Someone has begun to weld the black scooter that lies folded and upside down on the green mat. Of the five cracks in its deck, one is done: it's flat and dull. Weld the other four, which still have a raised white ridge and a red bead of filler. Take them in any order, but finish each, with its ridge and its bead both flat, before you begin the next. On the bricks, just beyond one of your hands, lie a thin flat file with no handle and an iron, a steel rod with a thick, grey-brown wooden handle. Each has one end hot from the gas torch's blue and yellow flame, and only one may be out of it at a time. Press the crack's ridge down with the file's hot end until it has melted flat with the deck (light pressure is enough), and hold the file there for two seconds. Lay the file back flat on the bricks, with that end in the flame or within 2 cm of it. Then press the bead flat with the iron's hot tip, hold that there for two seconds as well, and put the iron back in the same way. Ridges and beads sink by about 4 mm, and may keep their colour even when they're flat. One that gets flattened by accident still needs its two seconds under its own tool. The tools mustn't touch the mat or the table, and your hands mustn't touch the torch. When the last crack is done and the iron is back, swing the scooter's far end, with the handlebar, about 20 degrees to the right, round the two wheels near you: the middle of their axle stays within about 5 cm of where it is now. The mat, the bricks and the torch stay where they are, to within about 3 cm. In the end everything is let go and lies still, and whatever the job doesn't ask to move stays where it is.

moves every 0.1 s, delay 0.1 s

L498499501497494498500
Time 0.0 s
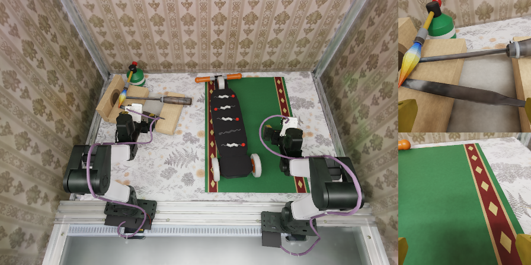C561 R587712372508541591599503489093 L430707388500539592599510496093

L495498502495487496500
L494496505492480493493
L495489508493476491493
L493491509491472489490
L491498506488468488493
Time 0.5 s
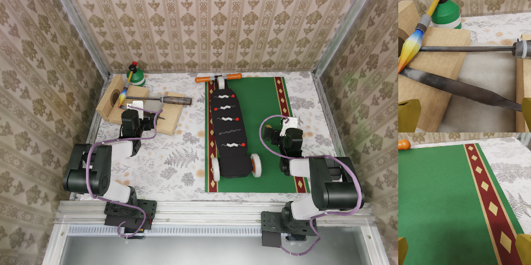C561 R587712372508541591599503489093 L431707390490547588600504509086

L490501504486466488491
L490504501484465488494
L489508498483465488492
L488508495483465488494
L489512494483465489494
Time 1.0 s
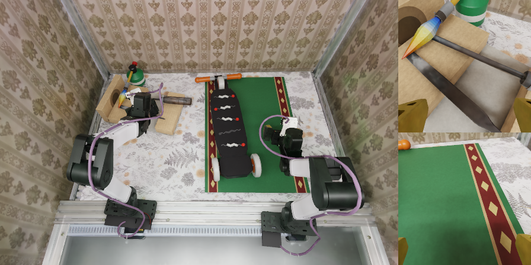C561 R587712372508541591599503489093 L432703396470563572588489546071

L490514492483465489500
L492520491482466488500
L492523490481466487500
L497527488480467485500
L502530487479469483500
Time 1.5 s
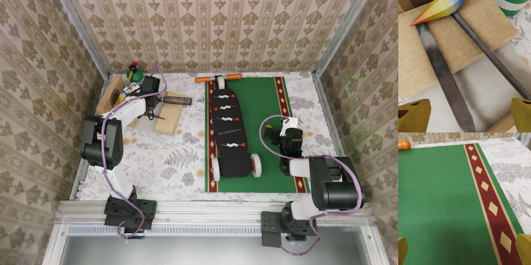C561 R587712372508541591599503489093 L433707400462578549565485575069

L502528484480472484500
L499525483482474487500
L495516486487479492500
L493509490491483497500
L493505490493489500500
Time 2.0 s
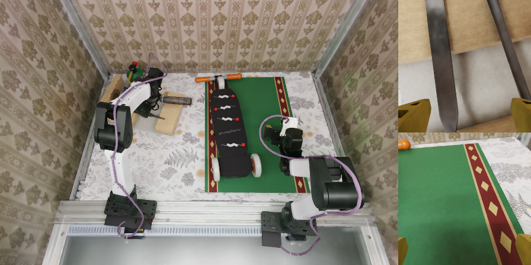C561 R587712372508541591599503489093 L436714402466590527536486592069

L493503490494493501500
L493504489494496501500
L493504490494497502500
L494504490494497502500
L494504490494498502500
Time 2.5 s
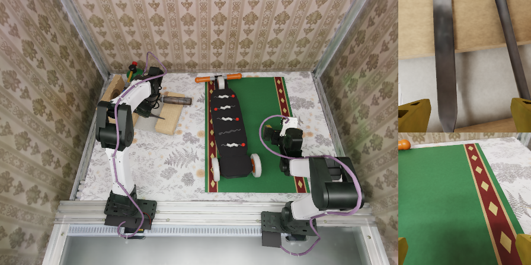C561 R587712372508541591599503489093 L436714402466591524532487594069

L494503492495498502500
L495502494496499502500
L497501497
L499500498
hold
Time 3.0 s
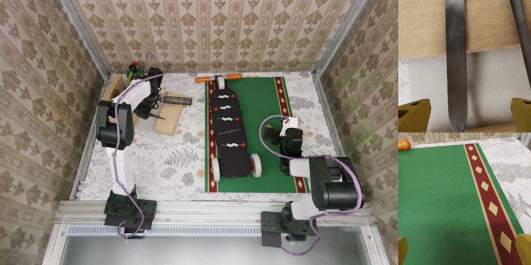C561 R587712372508541591599503489093 L435715400465592519530491595069

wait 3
L499506498499500501500
L498512496497500501500
L498520493495500501493
L497527491493499502493
L497529490493499502491
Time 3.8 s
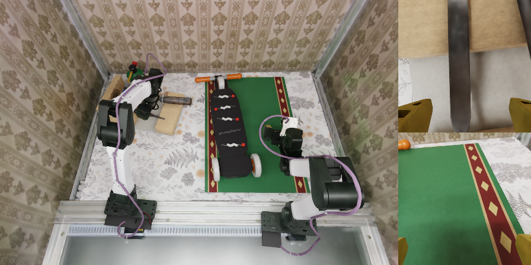C561 R587712372508541591599503489093 L434718399464592516530495595062

L497528490493500502494
L498520494495500501494
L499512498
L499507500
L499504500
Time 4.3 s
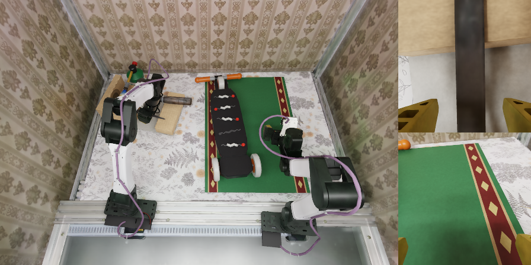C561 R587712372508541591599503489093 L434724397463592510530501595055

L500502501
L500502501
L500502501
L500502501
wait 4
L500501501501500500460
L500501501501500500460
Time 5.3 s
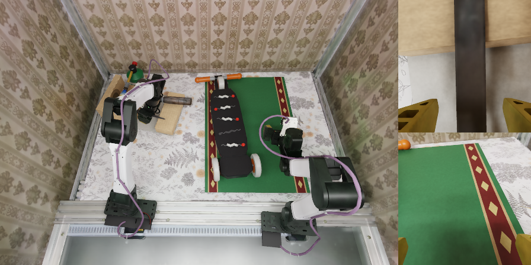C561 R587712372508541591599503489093 L434725397463592510530501595037

L499501500500500500464
L499501499500500500480
L499501498499500500480
L499501498499500500480
L504486501504501499490
L508470504508502498490
L516460506511503497490
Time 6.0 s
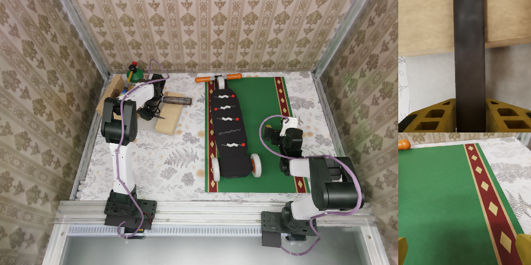C561 R587712372508541591599503489093 L434725397463592511530501595021

L523449507513505496490
L538439507516508494490
L551434506516510493490
L564440499513514492490
L570446492510516491490
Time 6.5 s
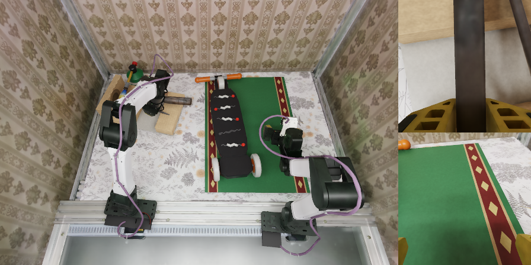C561 R587712372508541591599503489093 L444714399466591523537490592021

L575455480505519492490
L577460473502522492490
L578462466501524492490
L577463461500524492490
L574462456499525492490
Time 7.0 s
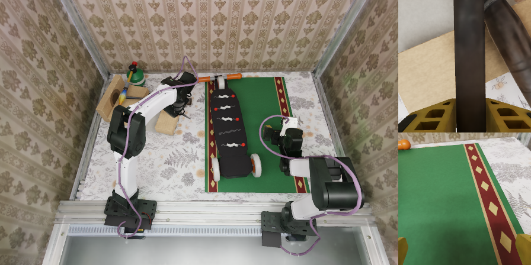C561 R587712372508541591599503489093 L472708391478592532559487579021

L572462453498525492490
L568463447498526492490
L565463443497526492490
L560463437497526493490
L557462435496526493490
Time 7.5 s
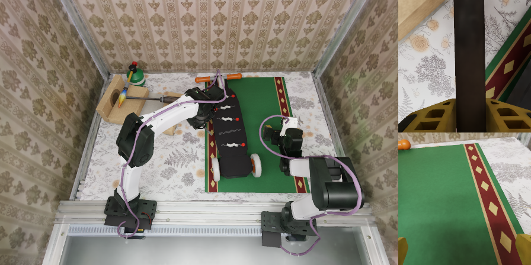C561 R587712372508541591599503489093 L499704372491594532581488558021

L551462431496526493490
L547462429495526493490
L540463426495525493490
L537463424494525493490
L530466425494524494490
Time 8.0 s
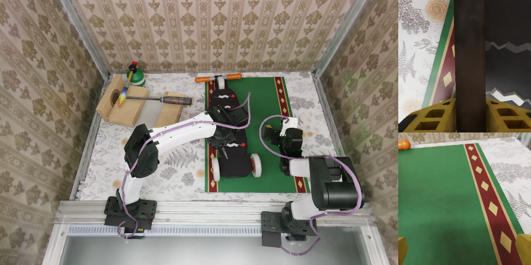C561 R587712372508541591599503489093 L518701346502596527595490530021

L526469427494523495490
L519478434493521498490
L514487440493519500490
L509491453493515501490
L506495461494512502490
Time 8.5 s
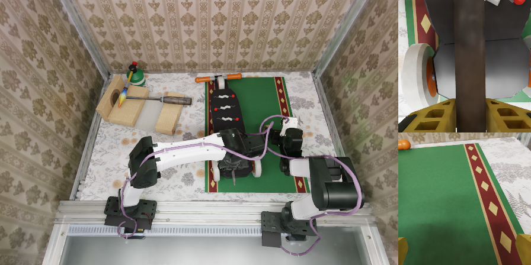C561 R587712372508541591599503489093 L528699320507598519600492503021

L500500472494508503490
L496505479494505505490
L495503484495503504490
L495501487495503503490
L496498487496503502490
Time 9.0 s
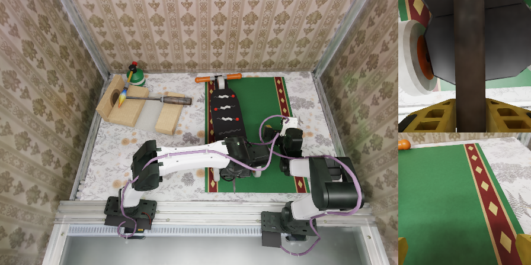C561 R587712372508541591599503489093 L528701316505598517600496499021

L496496487496503501490
L496497487496503501490
L496497488496503501490
L496496489496502501490
L497496493497502501490
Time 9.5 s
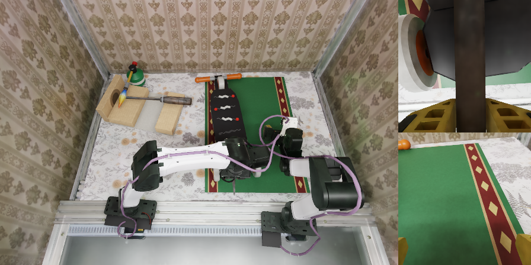C561 R587712372508541591599503489093 L528701314504599514600497498021

L498496496
L500496499
L501495500
L502495501
L502495501
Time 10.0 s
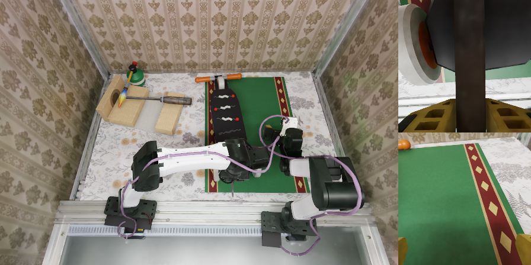C561 R587712372508541591599503489093 L526701313502599512600499497021

L502495501
L502496501
L502496501
L502496501
L502496501
L502496501
L501497501
L500498501
hold
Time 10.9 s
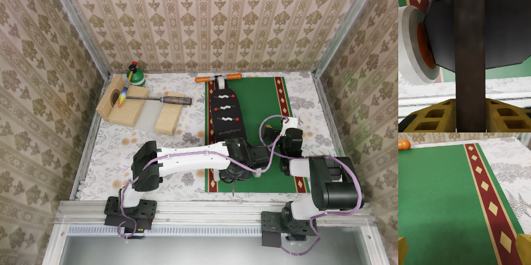C561 R587712372508541591599503489093 L527700313503599512600497497021

hold
L500502499
L501506498500500502490
L501510498
L502513498499501504490
L501517498499501505490
L502520499499500505490
L500524499499500507490
L500526499499500507490
L501525499499500507490
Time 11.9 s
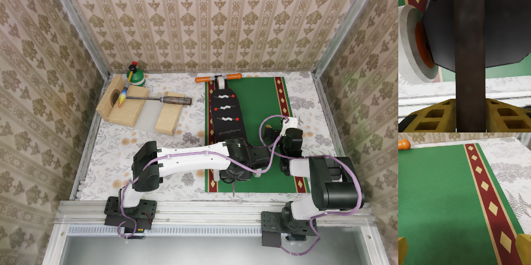C561 R587712372508541591599503489093 L527701313503599512600498496021

L500522499499500506490
L500520499499500505490
L500518499499500505490
L500518499499500505490
L500518499499500505490
